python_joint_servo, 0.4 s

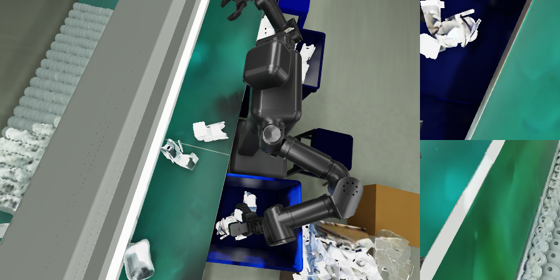R joints 29 -35 -75 -123 -9 50 92, 266 -556 614, 73 36 -58, 46 -89 2, 94. L joints 96 26 84 -130 78 57 -22, 64 543 456, 34 -8 -94, 24 -96 17, 94. Camera 208 513 1602, 4 -29 -96, -99 -12 0
right.servo_j([0.501, -0.607, -1.309, -2.140, -0.150, 0.865, 1.611])
right.gripper.move(0.094)
left.servo_j([1.673, 0.453, 1.465, -2.276, 1.354, 0.989, -0.392])
left.gripper.move(0.094)

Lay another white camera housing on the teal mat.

left.servo_j([1.653, 0.468, 1.428, -2.249, 1.328, 0.979, -0.396])
